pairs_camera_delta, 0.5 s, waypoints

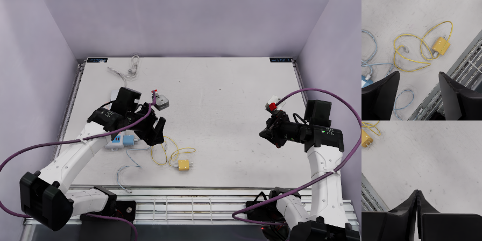R 278 43 836, -62 -14 77, 64 -66 40, 0. L -86 49 878, 63 12 77, 61 54 -58, 61. Camera 962, -3 -52 -86

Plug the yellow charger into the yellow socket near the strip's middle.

R: position x=+1 y=-1 z=+1 rotation rx=+0.8 ry=+0.3 rz=-0.2 | L: position x=+60 y=+51 z=-12 rotation rx=+14.4 ry=+22.7 rz=+19.0 grip=+1
